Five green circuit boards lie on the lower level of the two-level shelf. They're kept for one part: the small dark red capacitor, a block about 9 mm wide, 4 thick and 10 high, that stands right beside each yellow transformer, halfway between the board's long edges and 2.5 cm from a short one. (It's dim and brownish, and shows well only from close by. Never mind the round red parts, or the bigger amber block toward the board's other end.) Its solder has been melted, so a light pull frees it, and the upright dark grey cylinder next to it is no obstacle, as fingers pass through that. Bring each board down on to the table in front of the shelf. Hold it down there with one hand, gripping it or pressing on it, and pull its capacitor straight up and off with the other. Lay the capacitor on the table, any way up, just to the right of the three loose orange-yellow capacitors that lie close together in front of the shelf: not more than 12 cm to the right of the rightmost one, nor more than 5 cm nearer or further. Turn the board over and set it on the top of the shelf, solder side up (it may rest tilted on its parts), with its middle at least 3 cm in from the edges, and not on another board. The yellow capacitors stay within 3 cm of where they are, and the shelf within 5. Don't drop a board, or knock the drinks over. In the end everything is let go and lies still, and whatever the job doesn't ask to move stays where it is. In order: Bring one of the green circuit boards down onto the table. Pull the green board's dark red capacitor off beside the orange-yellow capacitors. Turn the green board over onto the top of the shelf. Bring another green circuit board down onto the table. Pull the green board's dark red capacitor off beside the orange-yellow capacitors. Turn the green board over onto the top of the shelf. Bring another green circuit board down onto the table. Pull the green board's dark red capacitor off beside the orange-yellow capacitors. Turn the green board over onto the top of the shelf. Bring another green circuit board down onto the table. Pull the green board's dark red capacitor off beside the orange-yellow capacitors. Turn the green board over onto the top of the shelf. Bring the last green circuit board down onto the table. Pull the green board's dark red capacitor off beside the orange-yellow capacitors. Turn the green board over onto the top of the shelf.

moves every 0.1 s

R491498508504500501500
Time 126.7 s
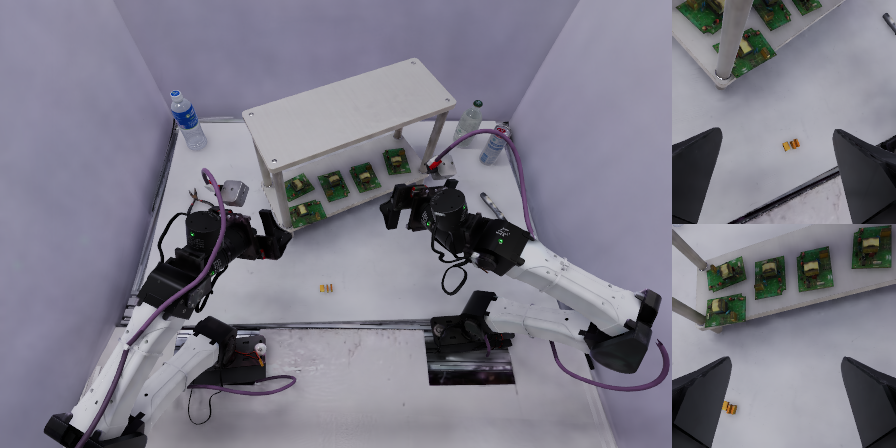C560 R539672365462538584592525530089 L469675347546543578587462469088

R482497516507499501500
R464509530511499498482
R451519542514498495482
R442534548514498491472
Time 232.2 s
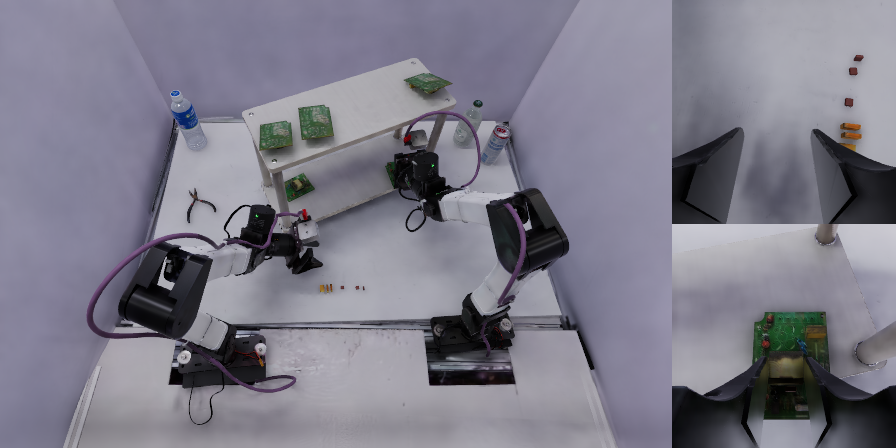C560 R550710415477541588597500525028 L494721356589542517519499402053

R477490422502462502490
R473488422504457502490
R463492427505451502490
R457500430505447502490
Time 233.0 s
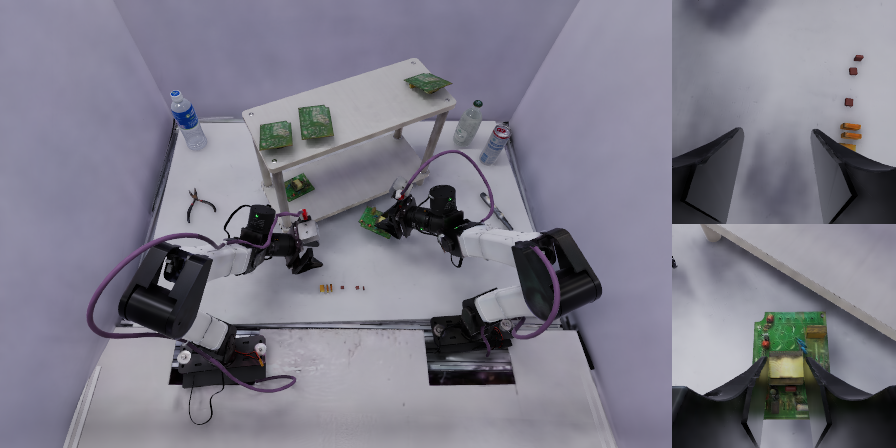C560 R531715376415539537540501592028 L494721356589542517519499402053

R443519436502441502490
R443512444502444504490
R451506460502458505490
R459504472501470504490
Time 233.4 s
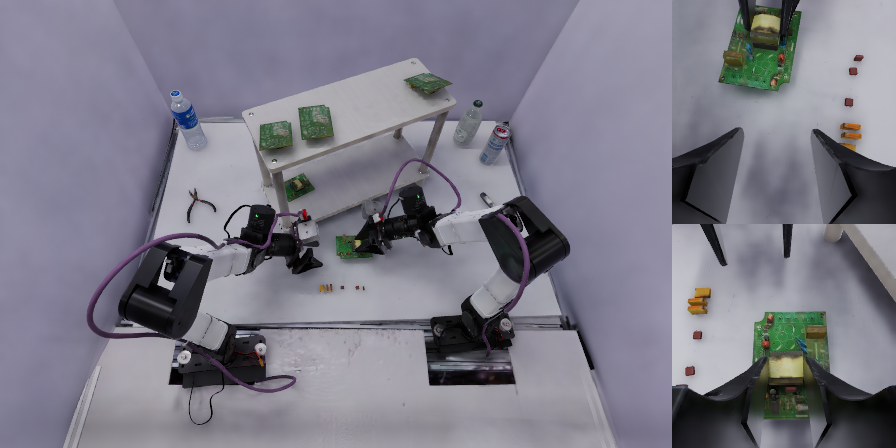C560 R515722363408538494494501600028 L494721356589542517519499402053

R471504481500483503490
R476503489500491503490
R479504492499494503490
R479503494500496503490
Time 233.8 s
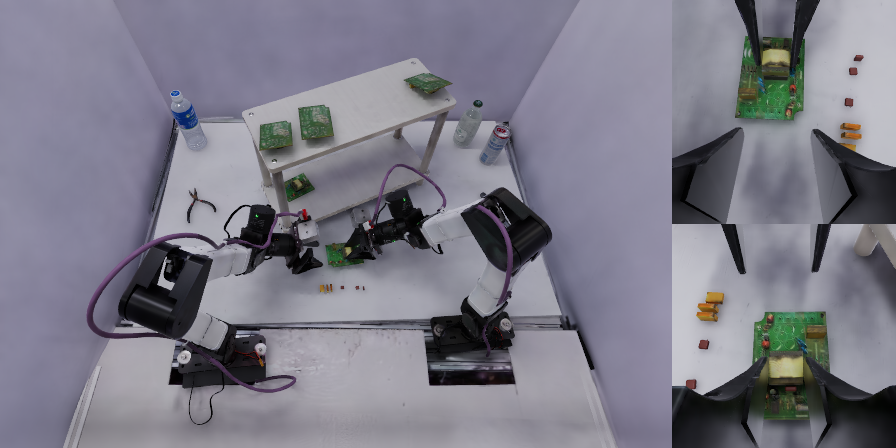C560 R510726360409538486484500599028 L494721356589542517519499402053

R480504494499497502490
R480504495499498502490
R483504495498498501490
R487504495498498500490
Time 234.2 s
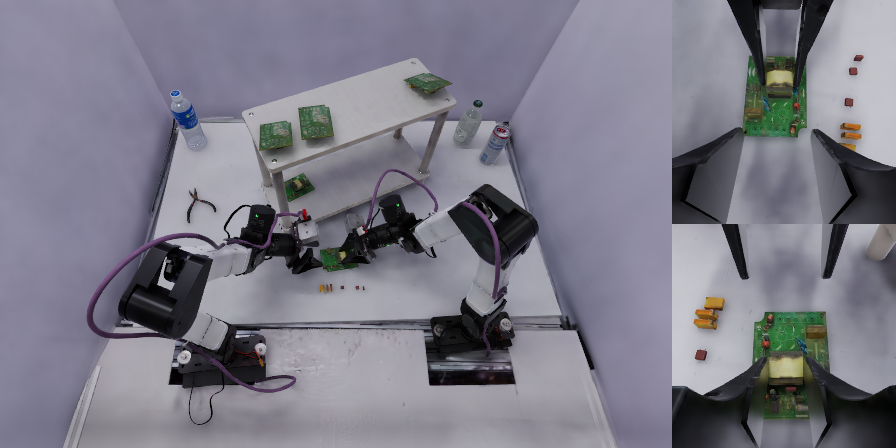C560 R506729358409537484483500598028 L494721356589542517519499402053

R490499496
R491497497
R492498497
R492498497
R492498497
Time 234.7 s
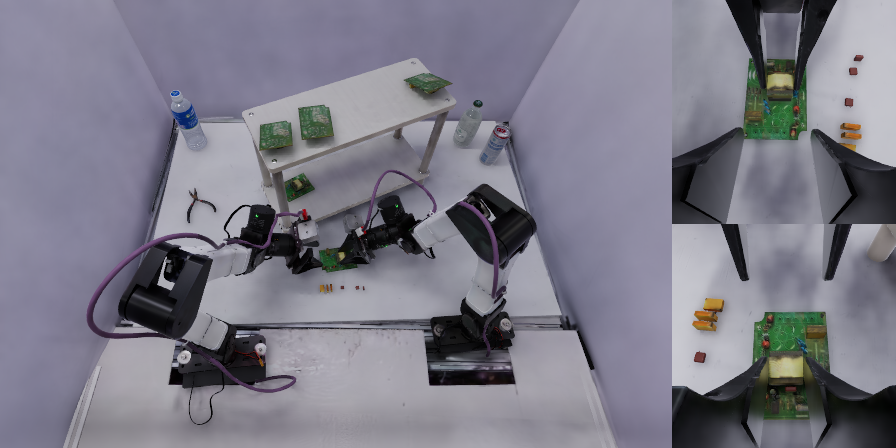C560 R506729358409537484483500598028 L494721356589542517519499402053

R493498497
R494498498
R497498499
hold
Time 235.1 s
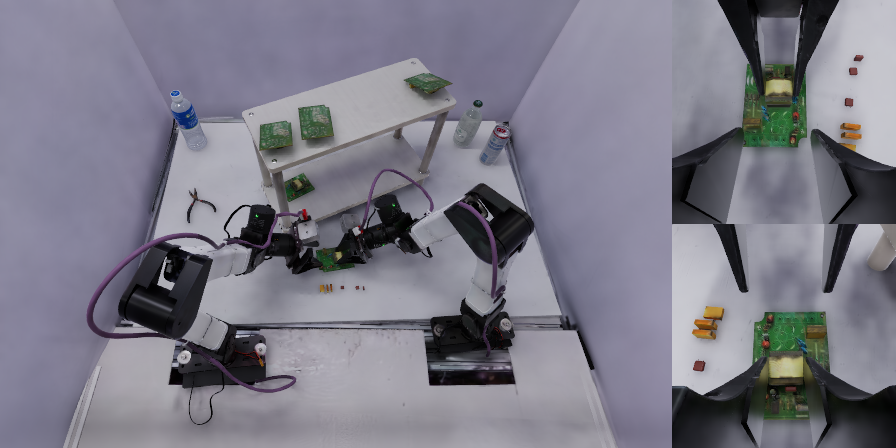C560 R504728358409537483482500598028 L494721356589542517519499402053

R501501498
R501501498
R501501498
R501501498
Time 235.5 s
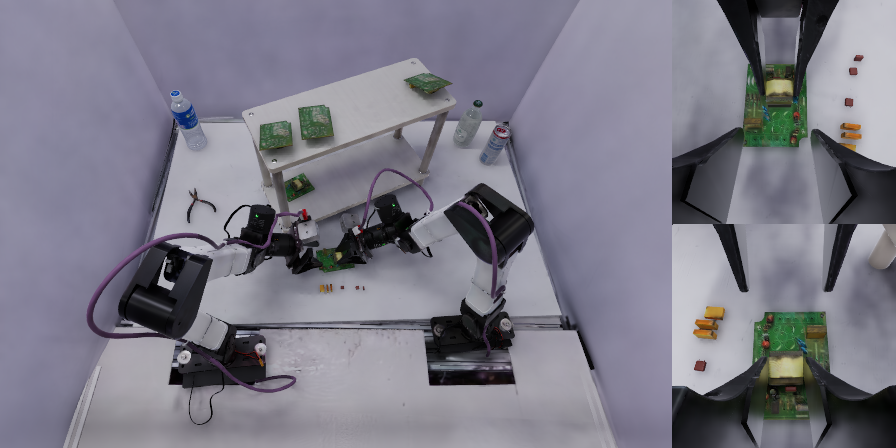C560 R504728358409537483482501598028 L494721356589542517519499402053

hold
hold
hold
R500499499500500500517
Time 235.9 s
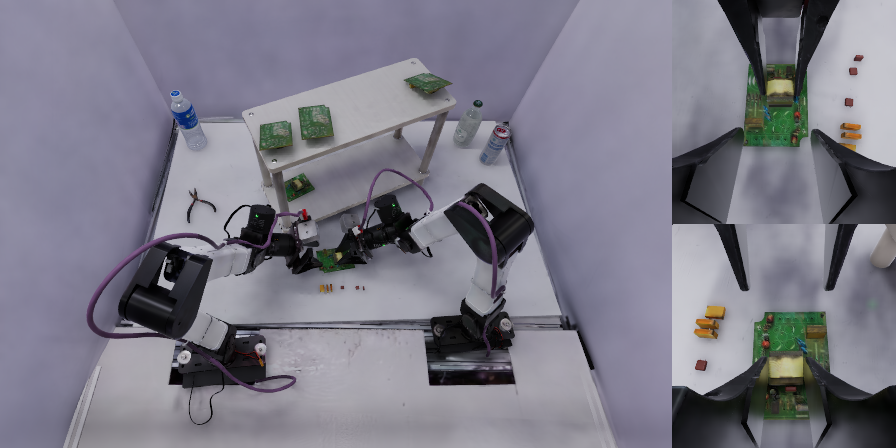C560 R504728358409537482482502598028 L494721356589542517519499402053

R500499499500500500517
R499499499500499501516
R500498500
R500497501500499503500
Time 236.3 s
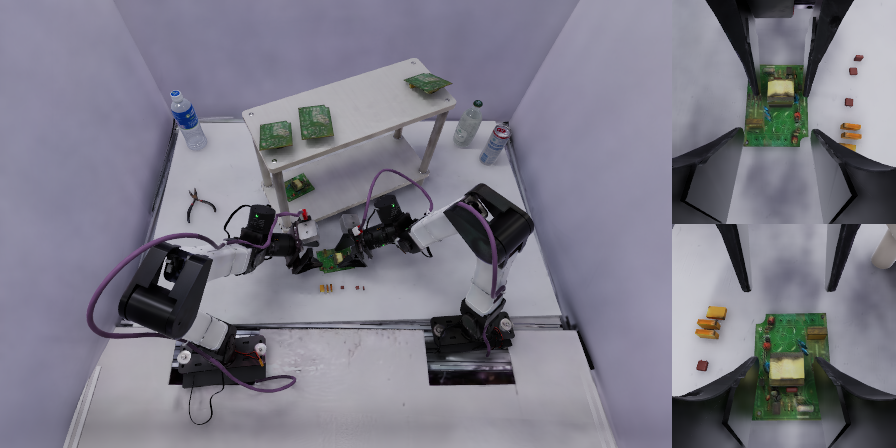C560 R504728357409537482481502598044 L494721356589542517519499402053

R501496501500499504500
R503496503500499506500
R505497503500500507500
R508499503499500507500
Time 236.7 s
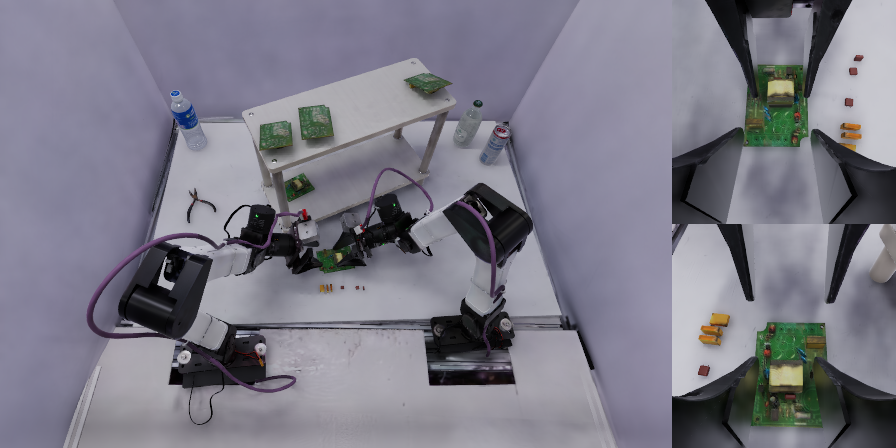C560 R503726357408532480479500598044 L494721356589542517519499402053

R512502503499501506500
R513503502498501505500
R513503501498501505500
R513503501498501505500
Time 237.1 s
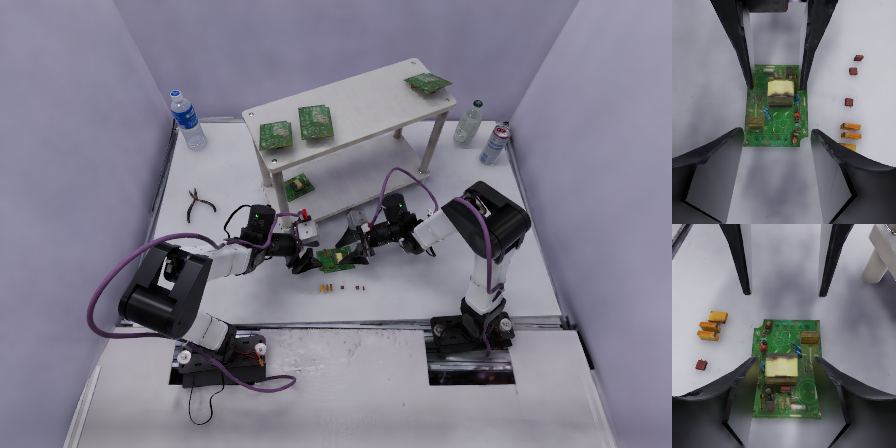C560 R505726359406527480479500598044 L494721356589542517519499402053

R513503500498500506500
R513503501498500506500 L500499502501499499500
R513503501498501506500 L501498504
R513503500498501505500 L510499508502497499500
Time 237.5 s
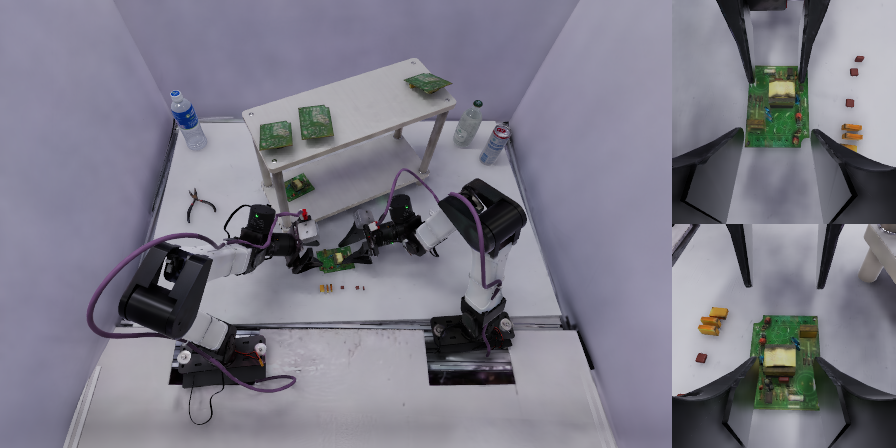C560 R507726359405521479479500598044 L494721356589542518519500402053

R514504500498501504500 L518501511502497499500
R512505500498501503500 L528505512502497498500
R512507500497502501500 L534507513502497498500
R510507498497502500500 L530510512502497498500
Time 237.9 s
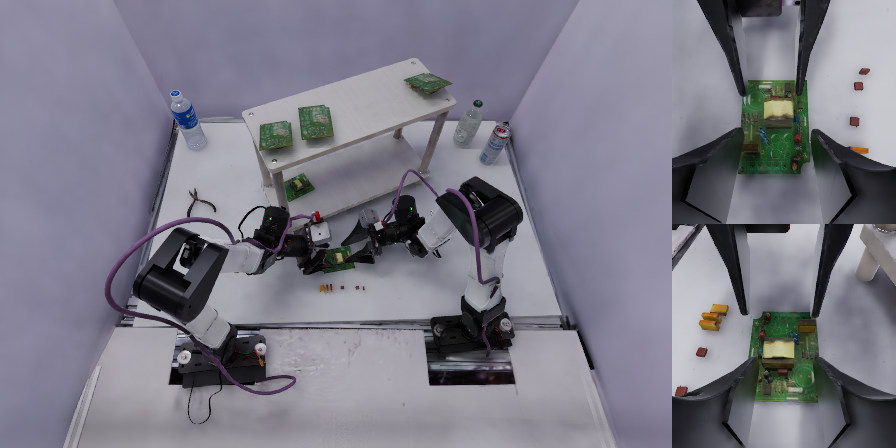C560 R509726360404518479479500598044 L501724357589543516518500402053

R508506497498502499500 L525511510501498498500
R508505498 L515508508501498498500
R507506498498502499500 L508505507500497498500
R507506498498502499500 L505500505500497498500
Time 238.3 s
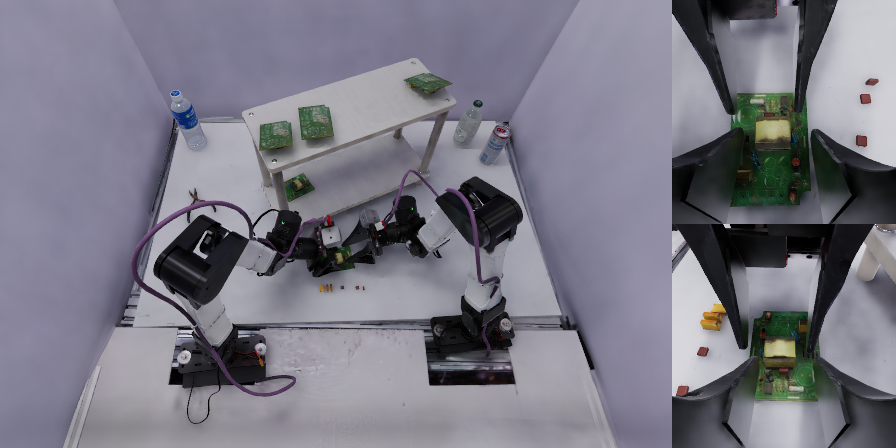C560 R509726360404518479479500598044 L507730357589544515517499401053

R508506498498502499500 L503497505
R507505499 L502497504
R504504500 L501497504
R501502500 L501497503
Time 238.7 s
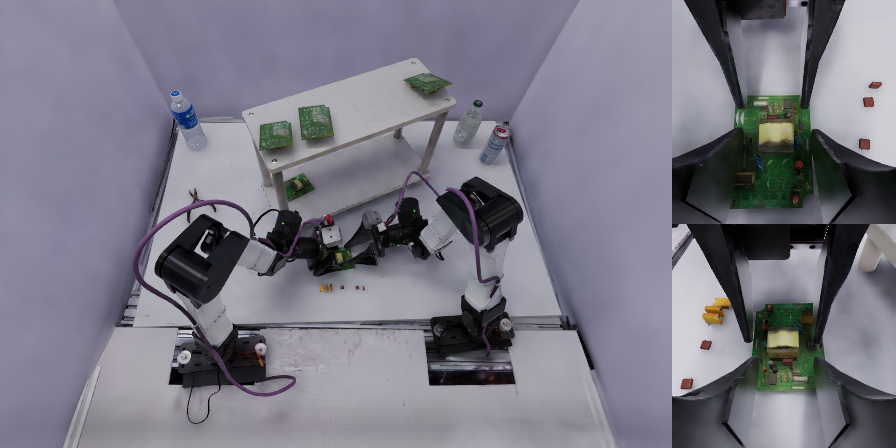C560 R511728359404518481481502598044 L507729358589543516518499402053

L501497503
L501498502
L501498502
hold
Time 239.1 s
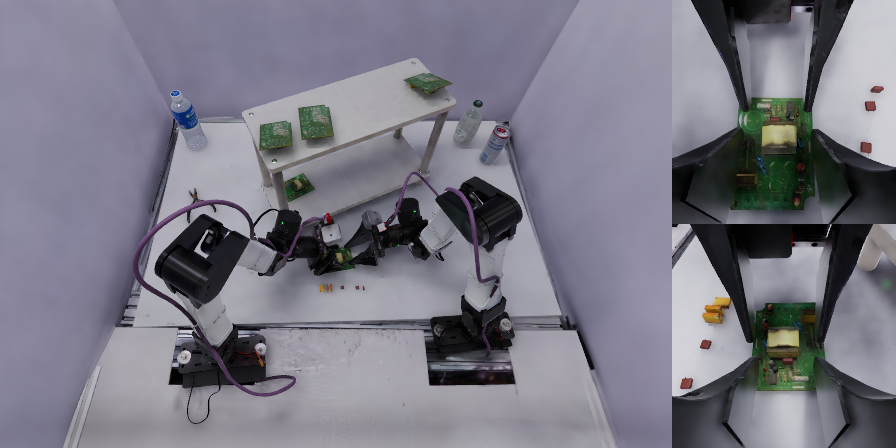C560 R511728359404518481481502598044 L507729358589542517520499402053

hold
hold
hold
R500500500500500500474 L500500500501501500460
